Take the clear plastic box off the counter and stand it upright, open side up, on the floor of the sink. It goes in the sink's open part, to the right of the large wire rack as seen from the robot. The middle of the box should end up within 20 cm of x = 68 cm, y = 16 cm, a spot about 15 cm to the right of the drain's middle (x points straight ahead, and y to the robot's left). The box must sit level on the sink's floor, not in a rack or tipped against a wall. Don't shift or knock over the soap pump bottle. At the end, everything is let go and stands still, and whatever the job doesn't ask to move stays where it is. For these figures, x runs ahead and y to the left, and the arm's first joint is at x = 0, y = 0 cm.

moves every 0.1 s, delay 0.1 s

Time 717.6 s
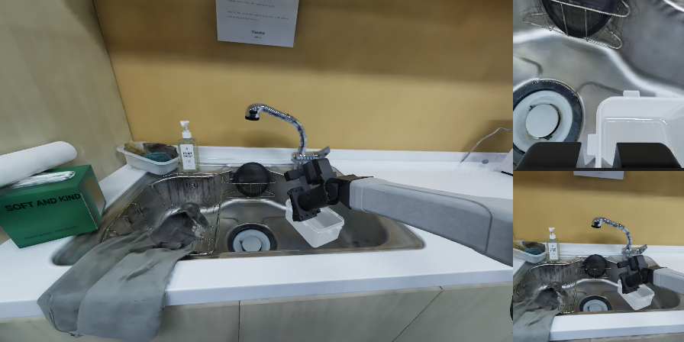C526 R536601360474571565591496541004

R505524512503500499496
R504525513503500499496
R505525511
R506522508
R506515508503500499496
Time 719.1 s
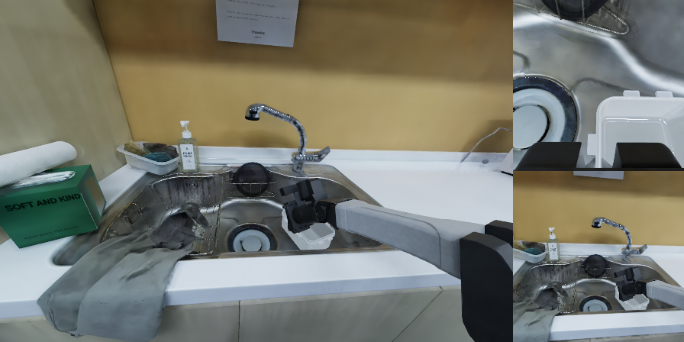C526 R535614363474570567591495541004

R508511501
R508510501
R508510501
R507507501
R505504502
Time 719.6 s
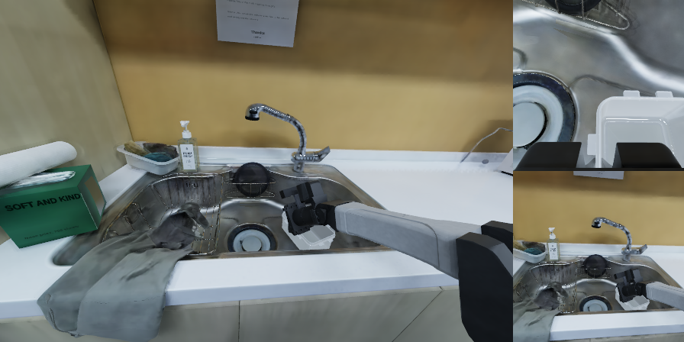C526 R536616363474570567591494541004

R503501501
hold
hold
R499501498
R499501499
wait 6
R499501499499500500540
R499501499499500500540
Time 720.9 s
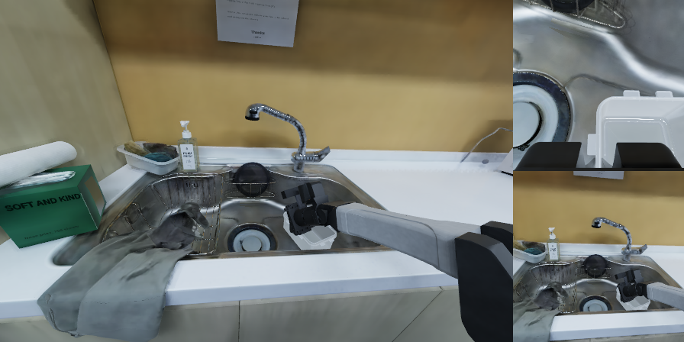C526 R538616364475570567591494541007

R499500499499500500540
R500499498499500500519
R500498498
R499497499
R499497499
